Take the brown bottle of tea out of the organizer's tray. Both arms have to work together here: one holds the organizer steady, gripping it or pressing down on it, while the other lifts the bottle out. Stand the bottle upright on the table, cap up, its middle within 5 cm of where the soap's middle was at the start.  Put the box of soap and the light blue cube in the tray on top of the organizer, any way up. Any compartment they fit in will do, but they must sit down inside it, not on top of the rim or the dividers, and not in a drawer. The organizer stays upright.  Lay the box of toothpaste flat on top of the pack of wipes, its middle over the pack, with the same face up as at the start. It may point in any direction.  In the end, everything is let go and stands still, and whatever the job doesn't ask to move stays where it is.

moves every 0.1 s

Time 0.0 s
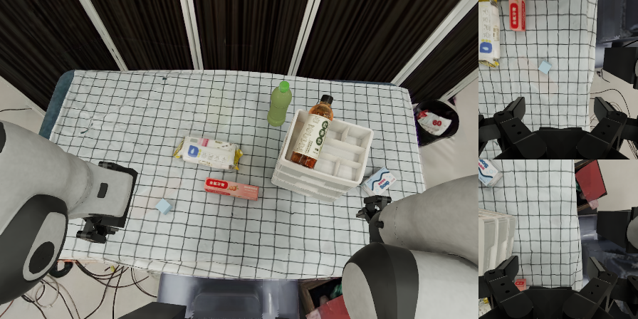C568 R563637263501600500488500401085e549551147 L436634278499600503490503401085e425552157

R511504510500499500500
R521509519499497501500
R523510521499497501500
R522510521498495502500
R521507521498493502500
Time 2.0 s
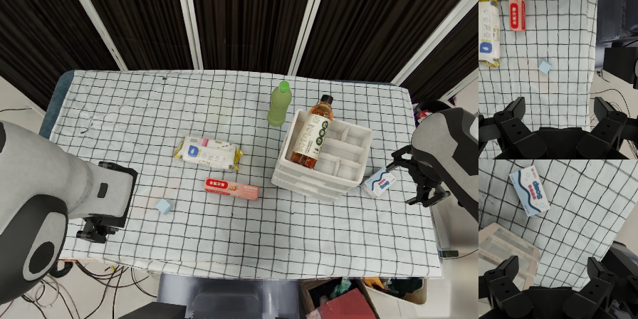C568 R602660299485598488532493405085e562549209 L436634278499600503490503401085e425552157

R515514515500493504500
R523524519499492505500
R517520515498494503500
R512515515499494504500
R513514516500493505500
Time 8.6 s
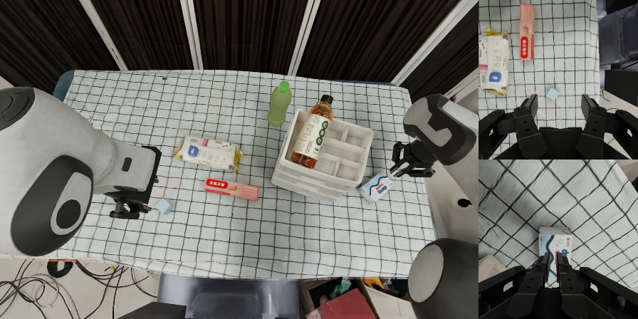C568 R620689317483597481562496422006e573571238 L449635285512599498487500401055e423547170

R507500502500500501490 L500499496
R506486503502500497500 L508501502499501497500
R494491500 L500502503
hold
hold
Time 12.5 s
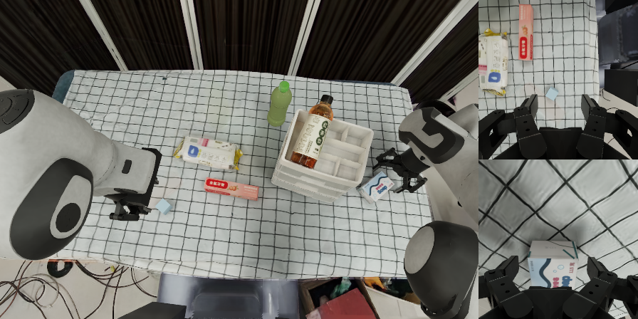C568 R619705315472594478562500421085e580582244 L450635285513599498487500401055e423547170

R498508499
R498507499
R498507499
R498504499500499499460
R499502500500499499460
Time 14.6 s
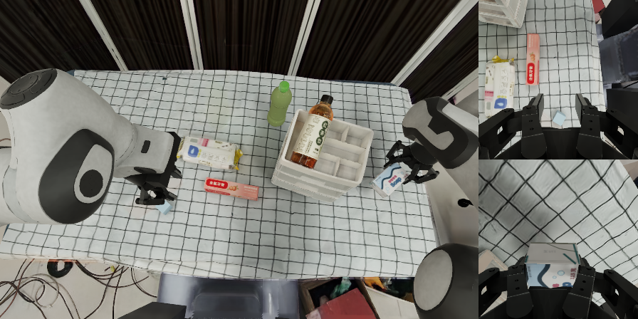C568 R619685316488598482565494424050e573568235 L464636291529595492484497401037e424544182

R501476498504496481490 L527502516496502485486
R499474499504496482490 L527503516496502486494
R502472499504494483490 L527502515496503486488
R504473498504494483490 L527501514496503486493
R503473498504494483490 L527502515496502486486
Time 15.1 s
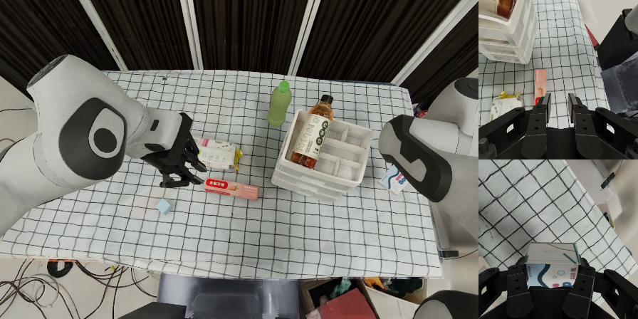C568 R619673316520597489568478430050e563558225 L478638298551585484479495402021e426544197

R502472499504493483490 L527502516497502486491
R502470499504492483490 L528501515497502486487
R503470499504492483490 L527501515497502486493
R503469499504491484490 L526502516497502486488
R503467499504490485490 L527502516497502486494
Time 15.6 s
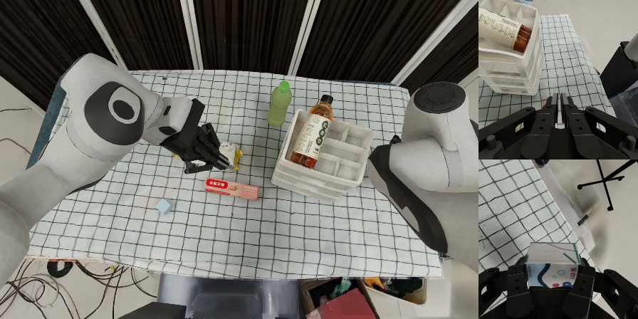C568 R620659316548588502571462440050e559551214 L491639306569569478474495403003e431546211

R503464499505489486490 L527501516497502485495
R503462499506488487490 L527501516497502485500
R501462500507488489490 L525502515497501486500
R500461500507488490490 L524502515497501487500
R500473499505492494490 L516500510499501491499
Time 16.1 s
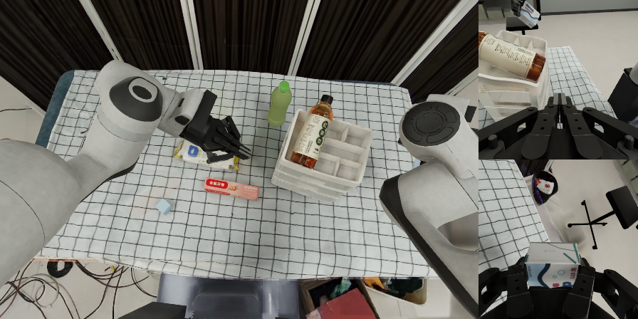C568 R619641317562576522574454452050e559546199 L504640312582550473471496404001e436551225

R495474499506492497490 L515499510499501491499
R491471502507490497490 L518499511498501489499
R491471501507491497490 L517501511498501490499
R486476499508492500490 L518504513498501491499
R478480503510490502490 L521499513499500490499
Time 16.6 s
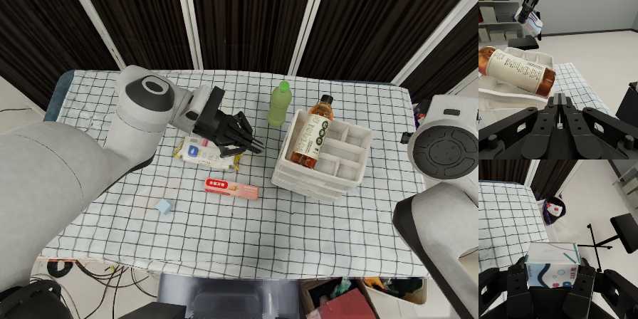C568 R612630318557570542581458460050e560544186 L513640317588536470469498405001e439556235

R482482502509492502490 L518498511499500492499
R482486499509494503490 L520504513499500494499
R474490504512493505490 L524500515499500493499
R480493503509494503490 L519500513499500494499
R484494499509496503490 L507502506
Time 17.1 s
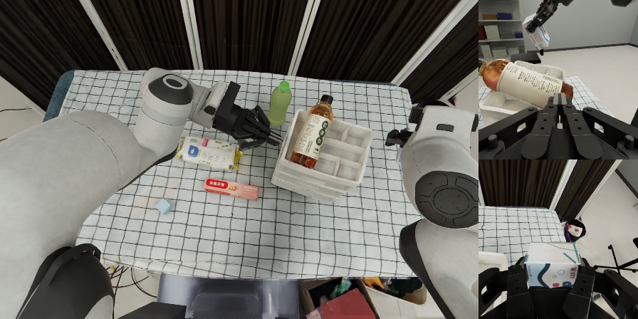C568 R600625319546565560589470465050e561544178 L523642322591527469468499405001e442562242

R478494503513495506490 L497498501
R467495505517494509490 L497496500
R475498502515496508490
R487495503510498504490
R483496505510499504490
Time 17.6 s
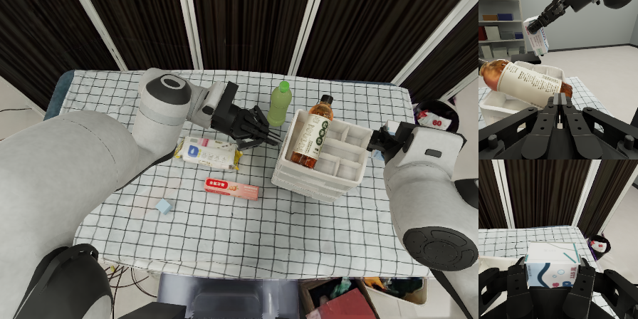C568 R587625320533556576594489468050e560544177 L522641322591526469468499405001e442561242

R478497506510500506490
R476496506511499505490
R491494504507500502490
R496499502504501501490
R496503502
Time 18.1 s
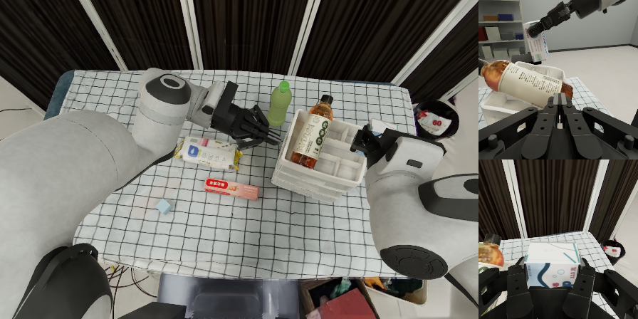C568 R578627321528550582595498468050e562544178 L522641322592526469468499405001e442561242

R492504503503500500490
R495502504
R498501503
R498500503
R497500503502501500490
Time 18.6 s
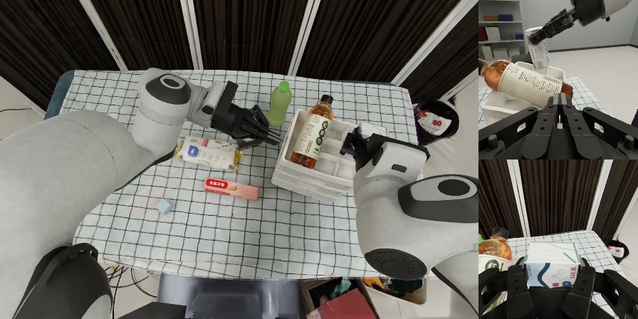C568 R574630321527549583595499469050e562544179 L522641322592526469468499405001e441561242

R497500504
R498500503
R500497503
R502496503
R503495503
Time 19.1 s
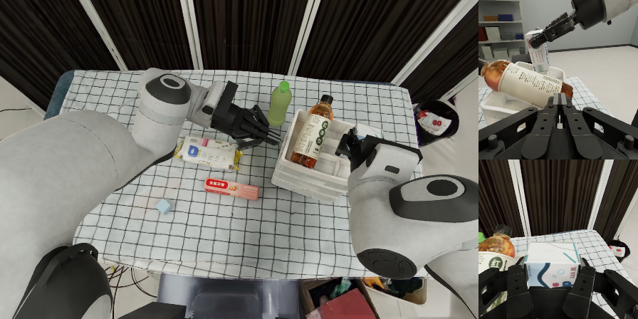C568 R572631321528549583595499469050e562544179 L522641322592526469468499405001e441561242

R503495503
R503495503
R503495503
R502497502
R501498501
hold
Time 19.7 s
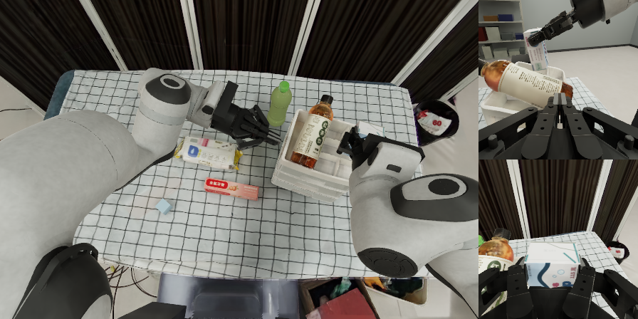C568 R573630322528547583595499468050e562544180 L522641322592526469468499405001e441561242

hold
hold
hold
R500504501501500501490
R499508503
R499512503501499500490
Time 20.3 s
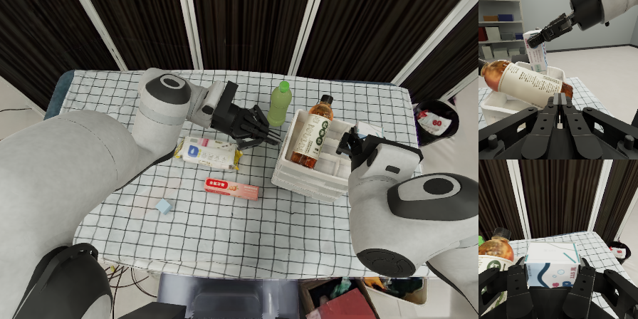C568 R573632323528547584595500468050e562544181 L522641322592526469468499405001e441561242

R499512503
R500511501503499499490
R501511500504500498490
R499513497507500498490
R498512495507500498490
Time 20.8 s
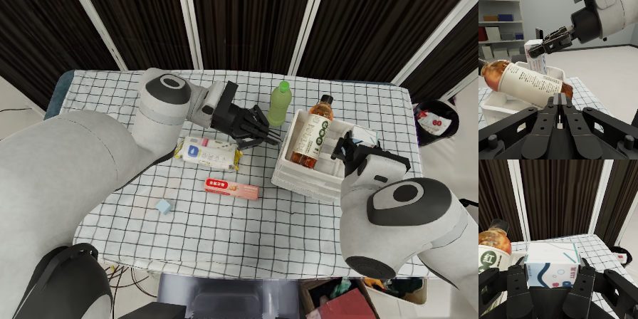C568 R573638322529540587595500469050e562544184 L522641322592526469468499405001e441561242

R499509495506500498490
R500507497504500499490
R500505499
R499507499
R500507500
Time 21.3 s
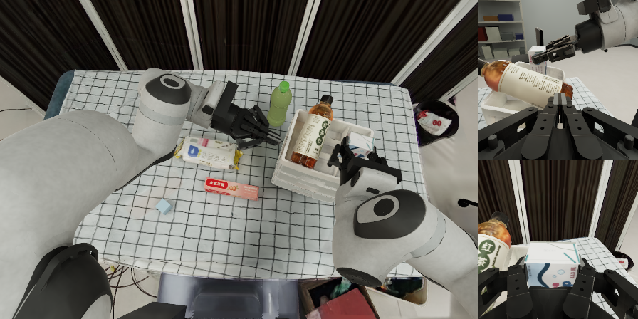C568 R572641321529535589595500469050e562544185 L522641322592526469468499405001e441561242

R500507500501500500490
R500508500
R500506499
hold
hold
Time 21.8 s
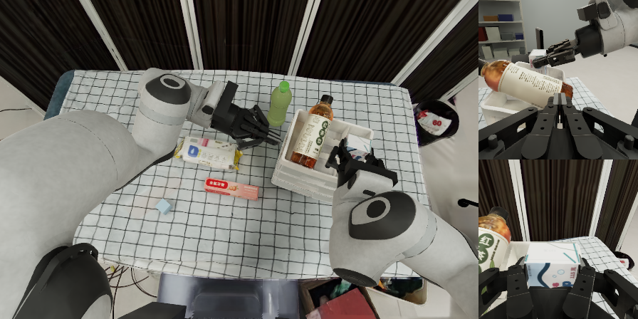C568 R572644321529535589595500469050e561544186 L522641322592526469468499405001e441561242

hold
hold
R500499500501500500527
R500500500501500500527
R500500500500500500527
R499500499500500500521
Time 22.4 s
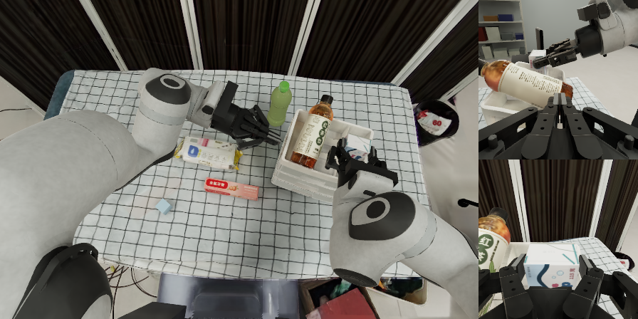C568 R572644321529534589595500469068e561544184 L522641322592526469468499405001e441561242

R495487487500500500513
R492474474500500500505
R490459473
R492454484
R490471504497507504505
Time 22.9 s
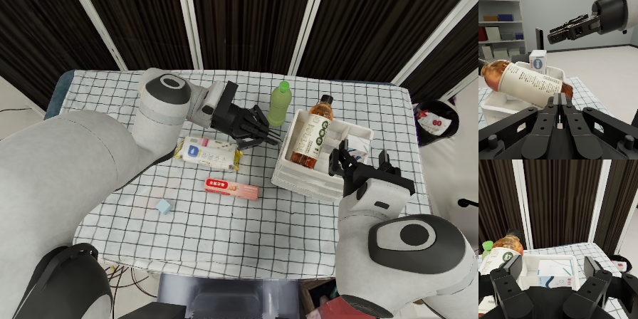C568 R568627313529534589595502468078e566546167 L522641322592526469468499405001e441561242

R490491514494513509505
R493504515494517510500
R495501512497518509500
R497499507499518508500
R496501506499517508500
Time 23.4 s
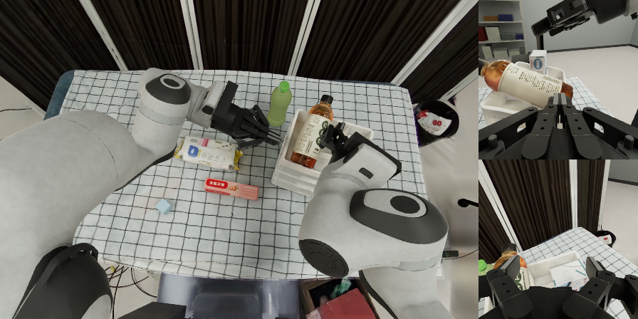C568 R565626319547545576579516441082e560544174 L522641322592526469468499405001e441561242

R495502509501517508500
R496501509502518508500
R496501507503518508500
R496501507503517509500
R497502507504517509500
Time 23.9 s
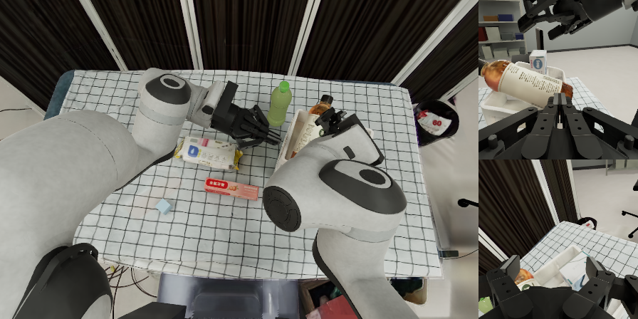C568 R564626322561550562554531422082e556543182 L522641322592526469468499405001e441561242

R497502507505517509500
R496502506506516508500
R495501506506516509500
R497501505505516509500
R496501506505516509500
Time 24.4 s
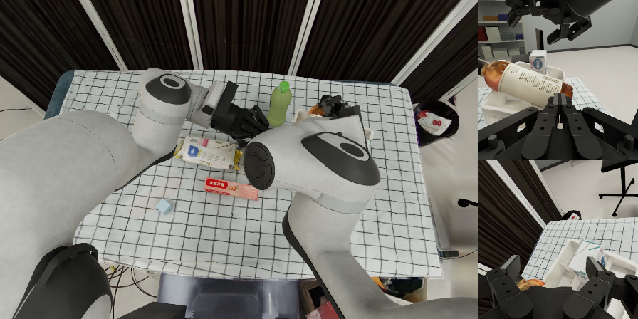C568 R562626325568555548523547415082e552544190 L522641322592526469468499405001e441561242

R496502506506516509500
R496503505506516510500
R497502505506516510500
R497501505506516510500
R496502505505516510500
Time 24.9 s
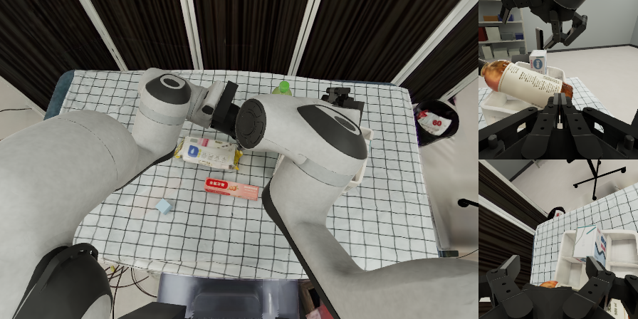C568 R561626327570562535489558419082e549545197 L522641322592526469468499405001e441561242

R496502505505515510500
R496502505505515510500
R497502505505516510500
R497503505504516511500
R497502505504515511500
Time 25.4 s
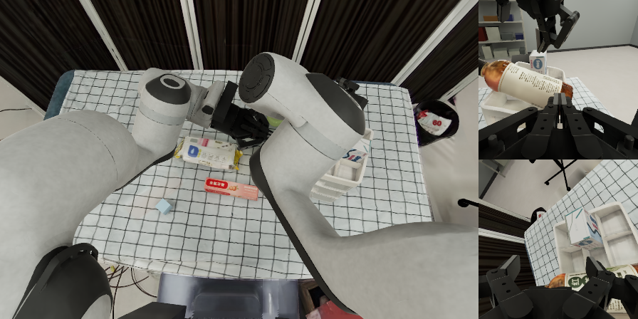C568 R559626329565572523456560433082e547547203 L522641322592526469468499405001e441561242

R497502504504515511500
R497502504504516511500
R496503505503516511500
R497502505502516511500
R497502505502516511500
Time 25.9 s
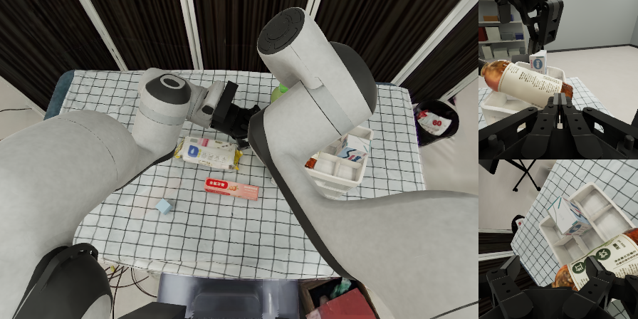C568 R558626331554583512428553454082e546548208 L522641322592526469468499405001e441561242

R496502505502516511500
R496503505501516511500
R496502504501516511500
R497501505500516511500
R496502504499516511500
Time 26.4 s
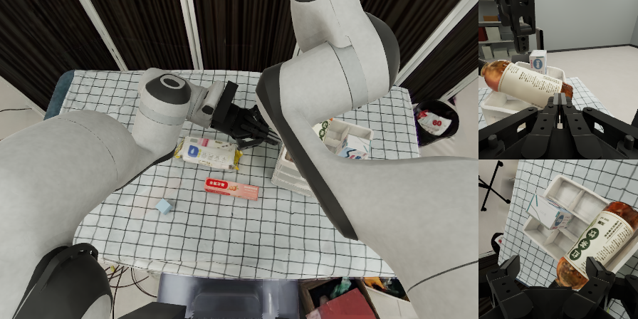C568 R556627333538592500410538480082e546551214 L522641322592526469468499405001e441561242

R496502505499516511500
R496502506499516511500
R496501504498516512500
R496501504497516512500
R496501505496516511500
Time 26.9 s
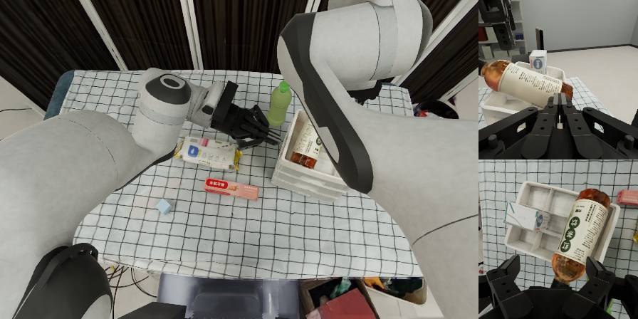C568 R555627334519598491402520505082e547554221 L522641322592526469468499405001e441561242

R495502505495516511500
R495502506494516511500
R496501507494515511500
R496500507495512508500
R494500507496509506500
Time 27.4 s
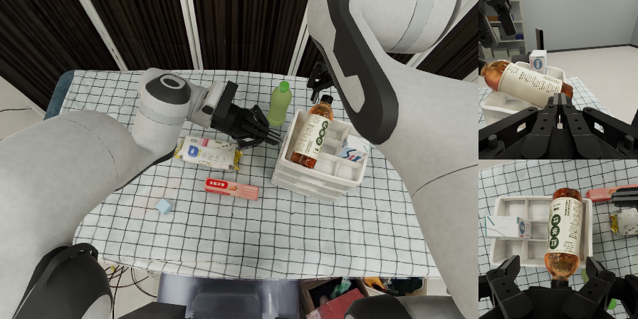C568 R553627337497598480405503532082e549561231 L522641322592526469468499405001e441561242

R493501507496507505500
R496501506497506505500
R500501504498503502500
Re496503503
R497501500
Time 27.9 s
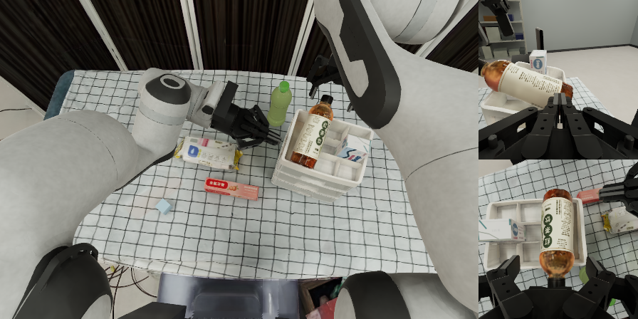C568 R552627339491597477407501538082e550565235 L522641322592526469468499405001e441561242

R498502501
R500503501
hold
hold
hold
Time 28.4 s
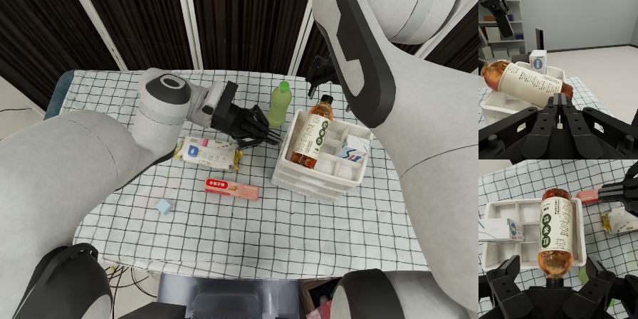C568 R551627339491597477407500537082e549565236 L522641322592526469468499405001e441561242

hold
hold
hold
hold
hold
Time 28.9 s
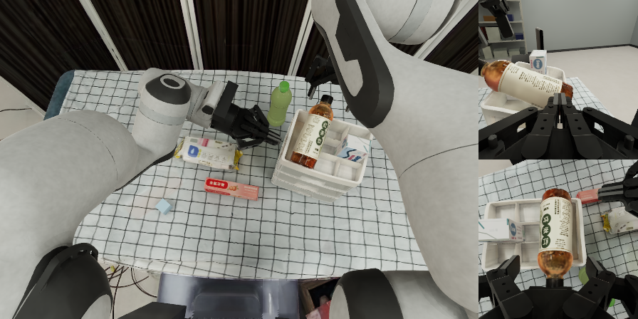C568 R551627339491597476407501538082e549565236 L522641322592526469468499405001e442562242

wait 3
R499510498 L507505498
R497520495 L514510495
R496530493 L520518494
R496528492500500501500 L519520495
R498516494 L510513498
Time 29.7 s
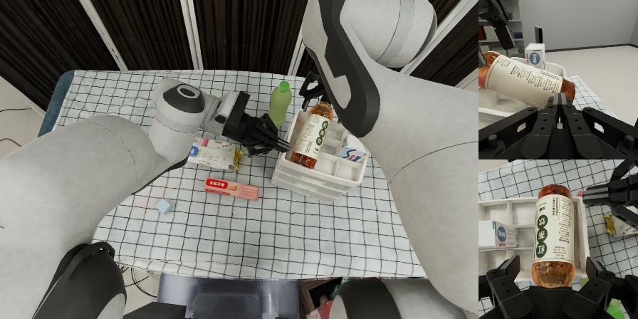C568 R550638337490596475407500538082e548563234 L529648320591526469468499405001e444564244

R499512496 L504510500
R498512497 L501509501
R497515495 L501512500
R497513496 L502510500
R499505498e493498497 L501504501
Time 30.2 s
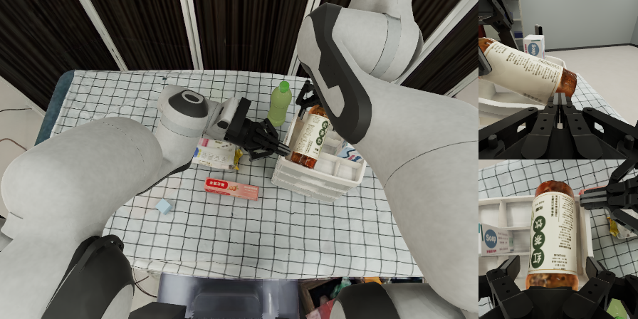C568 R549645335490596475407500538082e547563233 L530652320591526469468499405001e445565246

R499503498e493499498 L501503501
R499505498 L500504501
R499509497 L500506500
R501509499 L500509500
R500507498 L500510500
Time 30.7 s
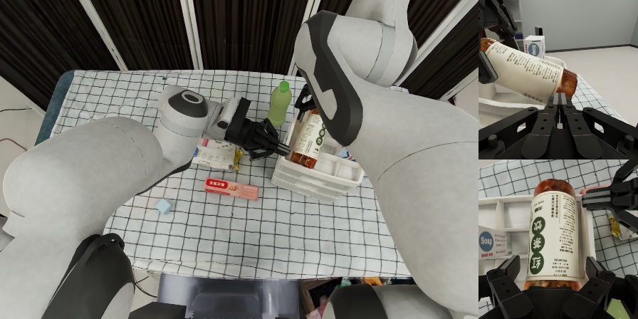C568 R549647334490596476407500538082e546563233 L530653320592525469468499405001e445566246

R499504499500500500460 L500510500
R499502499500500500460 L500510500
R499500500501500500460 L500510500
R499500500501500500460 L500510500
R499500500500500500460 L500510500
